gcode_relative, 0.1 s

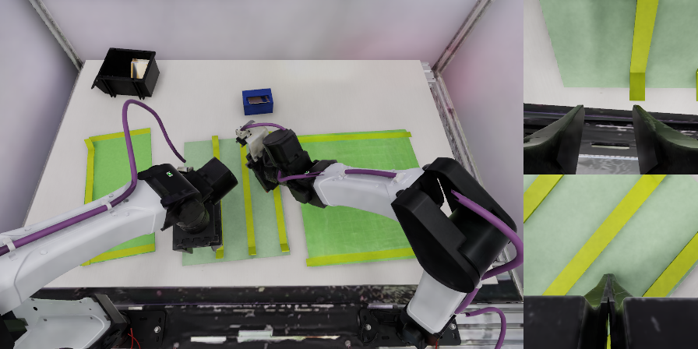R 354 10 23, 52 53 -66, 72 -70 1, 0. L 160 130 67, 10 3 -100, 9 -100 -2, 45. Camera 3 8 709, 45 -1 -89, -1 -100 1

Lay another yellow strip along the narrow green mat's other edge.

T1 G91 G1 X0.2 Y0.0 Z-0.4
T2 G91 G1 X0.6 Y-3.4 Z-2.6 A0.1 B0.1 C-0.2 S46.2
